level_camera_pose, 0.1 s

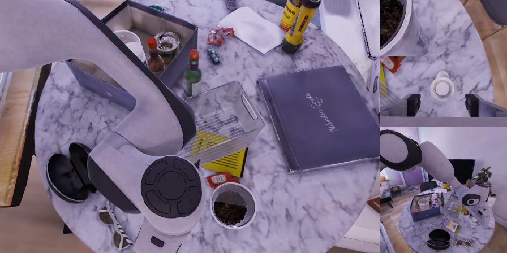R -30 566 70, -3 100 0, -44 -1 -90, 59. Camera 670, 0 89 45, 100 0 0
R492642268497600500456499410059

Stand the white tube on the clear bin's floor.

R495646267499600500456500410061
